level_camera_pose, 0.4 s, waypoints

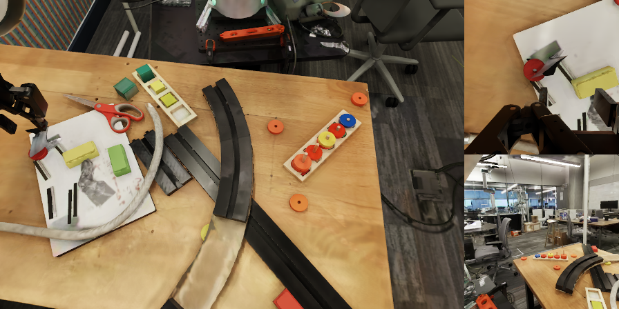R -378 422 274, 1 100 0, 99 -1 11, 49. Camera 535, 0 89 45, 100 0 0
R405605318501600500599499511049

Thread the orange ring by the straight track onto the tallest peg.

R397607318500600500589500455056
